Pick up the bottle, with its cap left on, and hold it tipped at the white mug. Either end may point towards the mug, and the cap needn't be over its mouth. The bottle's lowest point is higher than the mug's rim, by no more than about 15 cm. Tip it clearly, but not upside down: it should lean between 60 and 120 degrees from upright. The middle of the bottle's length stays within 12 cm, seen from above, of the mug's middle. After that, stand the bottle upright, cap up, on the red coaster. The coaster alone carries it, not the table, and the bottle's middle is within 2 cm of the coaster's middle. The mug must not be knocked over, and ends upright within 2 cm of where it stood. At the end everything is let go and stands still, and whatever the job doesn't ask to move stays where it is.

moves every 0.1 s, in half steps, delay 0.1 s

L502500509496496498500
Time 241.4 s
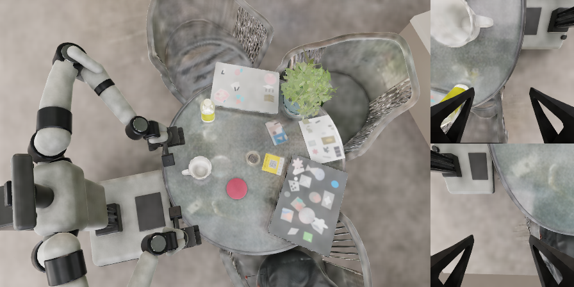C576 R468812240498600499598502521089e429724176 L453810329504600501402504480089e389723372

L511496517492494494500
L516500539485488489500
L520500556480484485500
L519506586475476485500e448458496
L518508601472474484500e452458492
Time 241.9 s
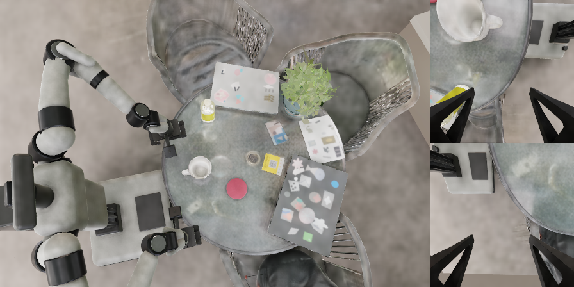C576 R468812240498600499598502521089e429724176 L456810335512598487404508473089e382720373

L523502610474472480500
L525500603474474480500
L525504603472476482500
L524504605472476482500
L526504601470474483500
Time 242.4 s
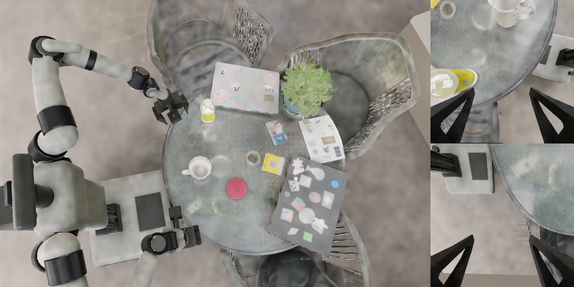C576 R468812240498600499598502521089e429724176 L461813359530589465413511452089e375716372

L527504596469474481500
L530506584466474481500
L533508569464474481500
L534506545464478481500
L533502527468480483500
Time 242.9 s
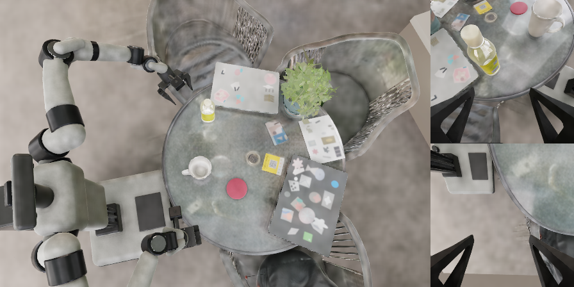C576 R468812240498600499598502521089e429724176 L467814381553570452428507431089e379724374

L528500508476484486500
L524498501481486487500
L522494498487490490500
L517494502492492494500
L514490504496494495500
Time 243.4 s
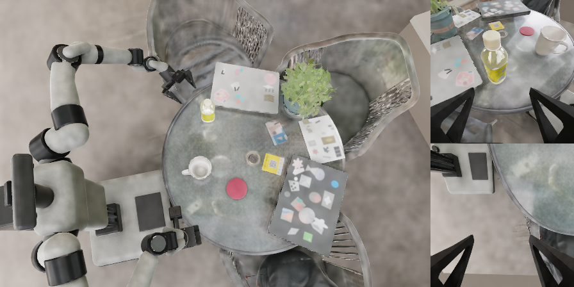C576 R468812240498600499598502521089e429724176 L471815381565555447437500422089e381731375

L512490505
L511492507
L511492507
L511492507
L508494506
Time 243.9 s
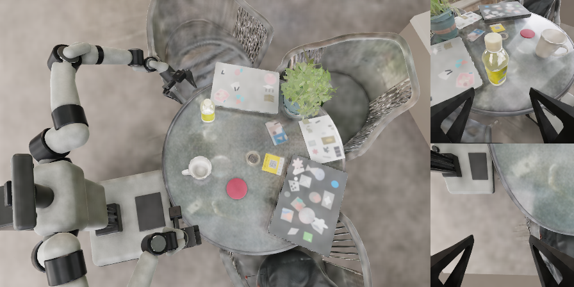C576 R468812240498600499598502521089e429724176 L472815381566554447438499422089e381731375

L504496505
L503498503
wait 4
L519508492
L537516482
L564528458
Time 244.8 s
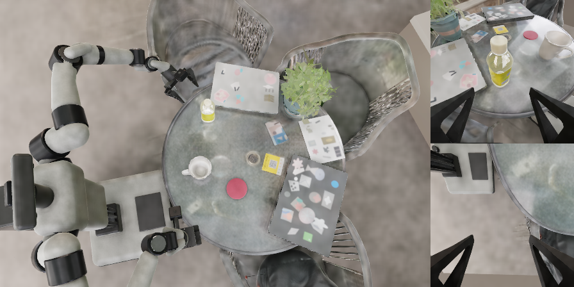C576 R468812240498600499598502521089e429724176 L476815382568553449439500420089e382733375

L576540445
L574532445
L560524451
L536516471
L524508483
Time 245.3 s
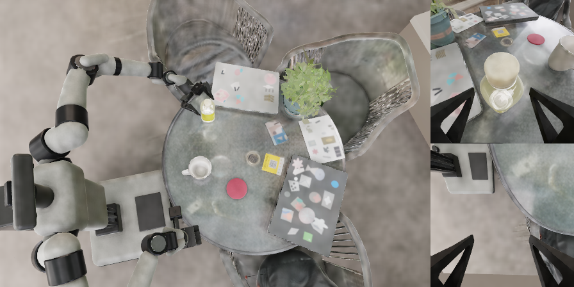C576 R468812240498600499598502521089e429724176 L491822370567552447439499421089e391744373

L512504490
L506504495
L502502499503502500460
L498502501503502500460
L498500501503502500470
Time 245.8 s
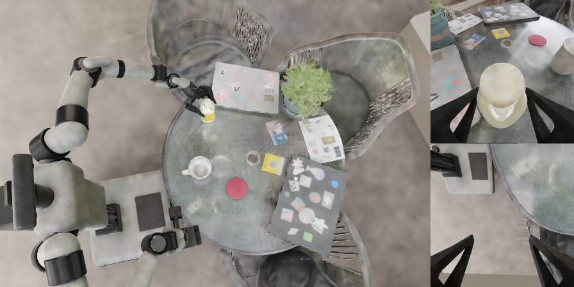C576 R468812240498600499598502521089e429724176 L494823369567552448439499421068e392745373

L498500501501502502484
L498500501501502502484
L500500500501502502485
hold
hold
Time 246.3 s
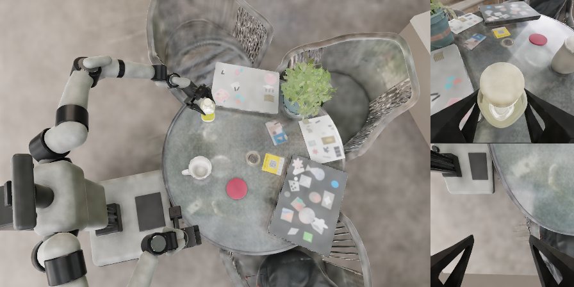C576 R468812240498600499598502521089e429724176 L494823369567553448439500421061e393745373

hold
hold
L500486497
L499470496
L500448474505504493490
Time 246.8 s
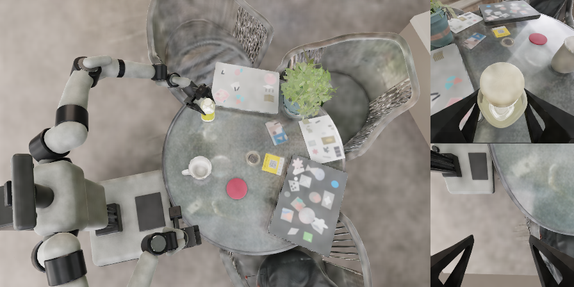C576 R468812240498600499598502521089e429724176 L494822370566554448439500421061e392744373

L503430453510506490490
L502444436523516481490
L502452433537524472490
L500466425540526470490
L498470416537526470490
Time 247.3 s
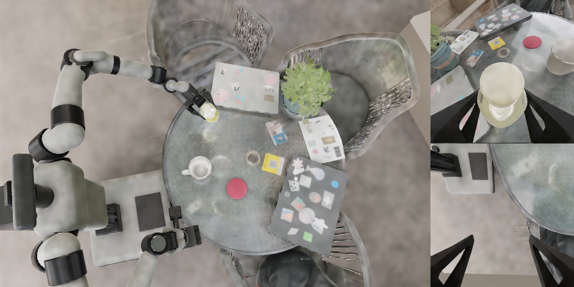C576 R468812240498600499598502521089e429724176 L495810358568555451431525432061e389735374

L500472412537528467490
L502476411539528468490
L502480411539528468490
L502482408536528468490
L502486408536528468490
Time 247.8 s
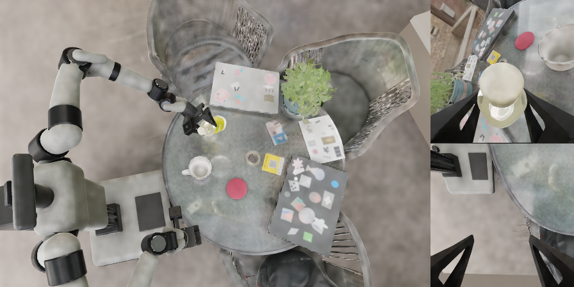C576 R468812240498600499598502521089e429724176 L495806340571554454430563466061e389733374

L500488409537528470490
L501486413539528468490
L501486416537528467490
L500488428534528469490
L498490437530526473490
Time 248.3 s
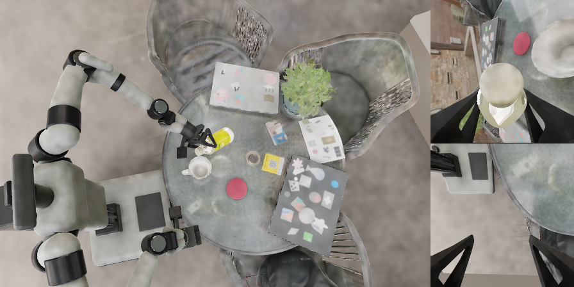C576 R468812240498600499598502521089e429724176 L496805322574552457447584510061e392735372

L499488454525522477490
L498488460520518481490
L496490467514516483490
L495492468511514485490
L494494474508510491490
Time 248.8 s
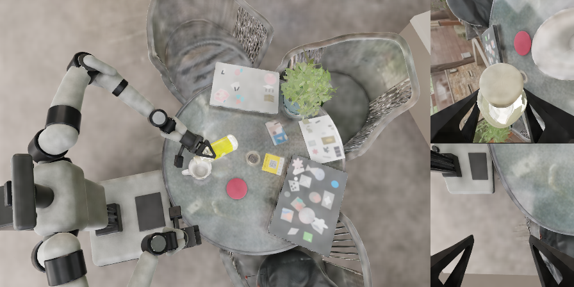C576 R468812240498600499598502521089e429724176 L497805316576549457465586536061e395736371

L495494478503506495490
L495492481500506497490
L493494482
L493496482
L492496484
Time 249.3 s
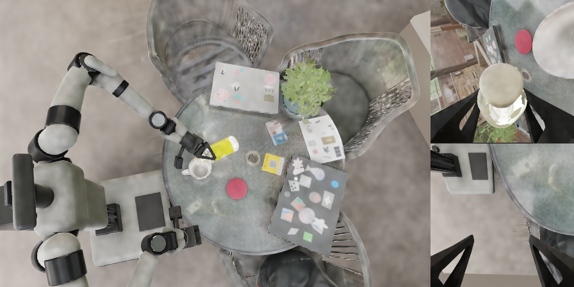C576 R468812240498600499598502521089e429724176 L497804315576548457469586541061e395736371

L493496485
L495498488
L498498494
L498498494
L498498494
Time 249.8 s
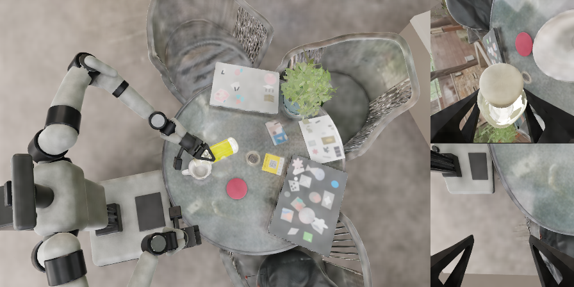C576 R468812240498600499598502521089e429724176 L497804313576548456469586541061e395736371

hold
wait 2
L503500497495498504490
L508500494492498509490
L514502489487496521490
L522502492483492530490
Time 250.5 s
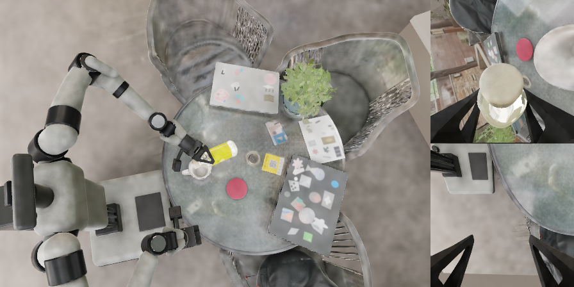C576 R468812240498600499598502521089e429724176 L496804310573549452465586537061e397737371

L538500492476488537490
L541506487471488547490
L547506475468490549490
L551504468468490549490
L553508464468490549490
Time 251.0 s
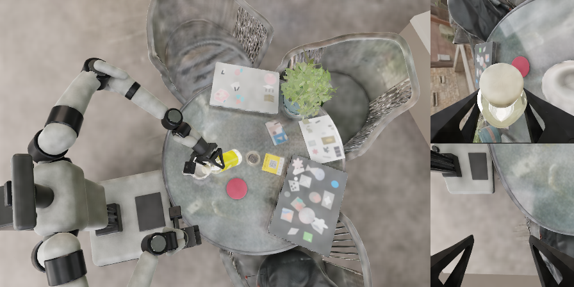C576 R468812240498600499598502521089e429724176 L504805304556561444433573513061e405741368

L551510461468492549490
L549516462468492549490
L548520461467490551490
L542524463467490551490
L536526465464490550490
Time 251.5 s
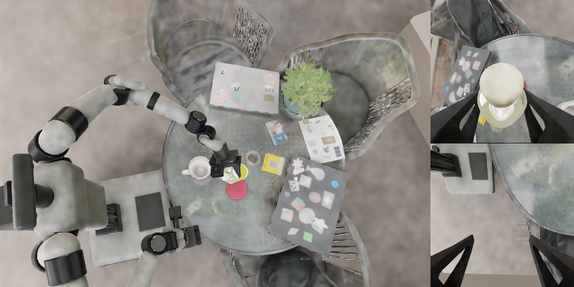C576 R468812240498600499598502521089e429724176 L516806294534563430409540492061e419750357

L530534473465490552490
L525542477467490551490
L516550482477494535490
L507554484486496517490
L499548493494500508490
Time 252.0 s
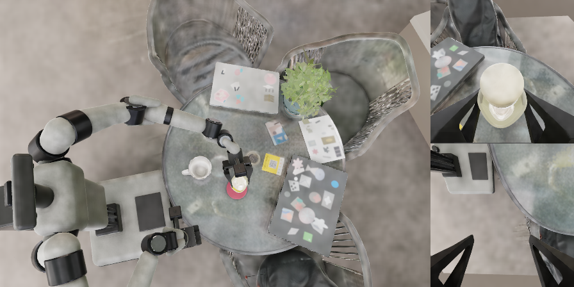C576 R468812240498600499598502521089e429724176 L523815288519554418402503480061e429759343

L497538503497500505490
L497526505
L498516504
L498510504
L498508507
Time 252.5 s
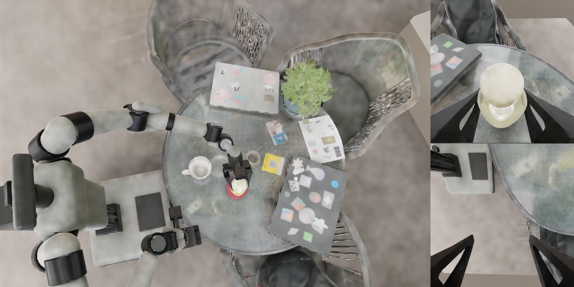C576 R468812240498600499598502521089e429724176 L523821286518553417402502480061e431762339

L496508508
L496508508
L496508508
L496508508
L498506507
L498502504
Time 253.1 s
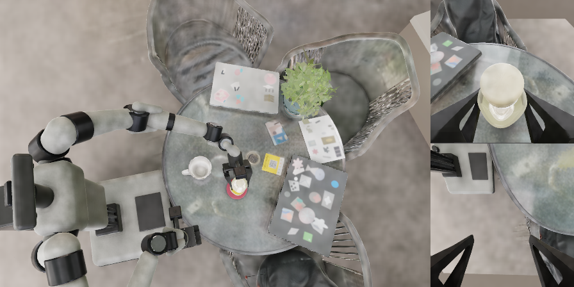C576 R468812240498600499598502521089e429724176 L523822287517553417402500480061e431762339

hold
hold
hold
L500500500500500500530
L500500500500500500530
L500500500500500500523
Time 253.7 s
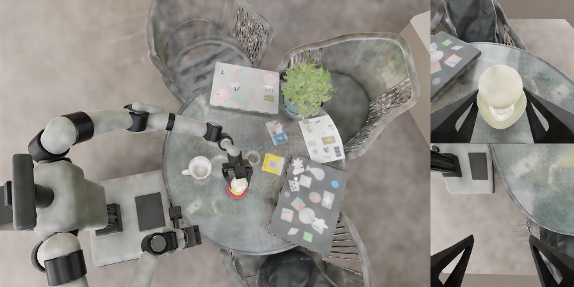C576 R468812240498600499598502521089e429724176 L523822287517553417402500480076e431762339

L500500500500500500505
hold
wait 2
L497496513
L495490525
L490478554
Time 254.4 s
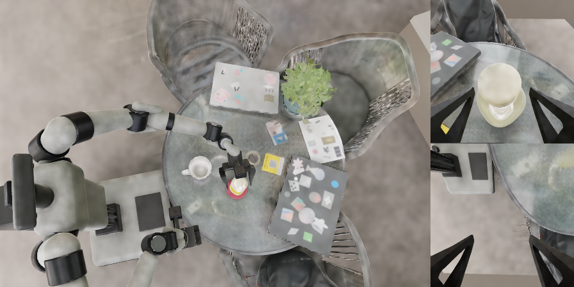C576 R468812240498600499598502521089e429724176 L522822288517553417402500480089e431762340

L486466568
L486458574
L488452574
L490454557
L493458545
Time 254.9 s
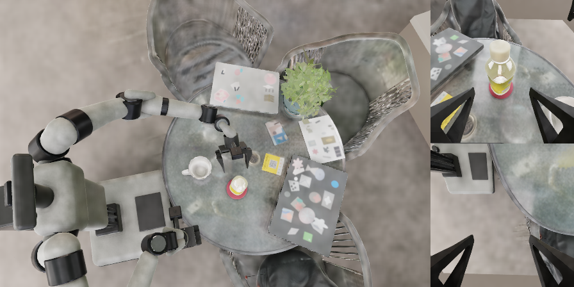C576 R468812240498600499598502521089e429724176 L519815305517553417402499479089e426758349

L495470525
L499476514
L500484503
L500488497
L502492496
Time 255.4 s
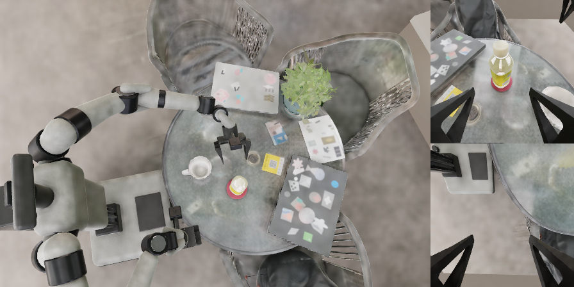C576 R468812240498600499598502521089e429724176 L518810311517553417402500479089e423755353

L502492496
L502494496
L502494496
L502494496
L502494496
L500496497
hold
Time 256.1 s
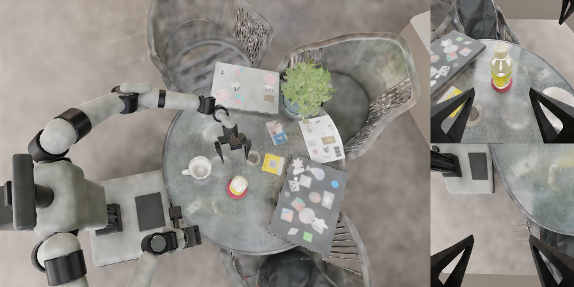C576 R468812240498600499598502521089e429724176 L518809310517553417402500480089e423755353

hold
hold
hold
hold
hold
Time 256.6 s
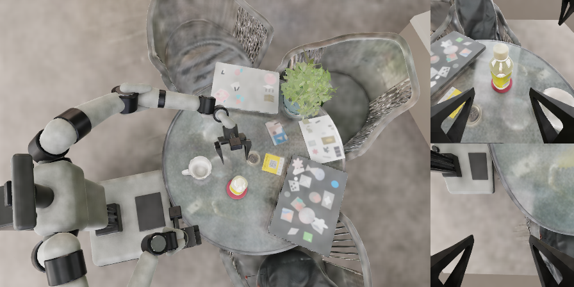C576 R468812240498600499598502521089e429724176 L518809310517553417402500480089e423755353

hold
hold
hold
hold
hold
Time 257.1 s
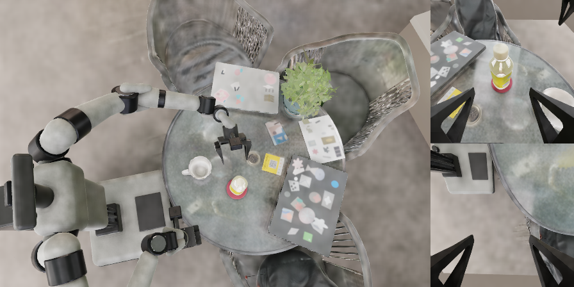C576 R468812240498600499598502521089e429724176 L518809310517553417402500480089e423755353

hold
hold
hold
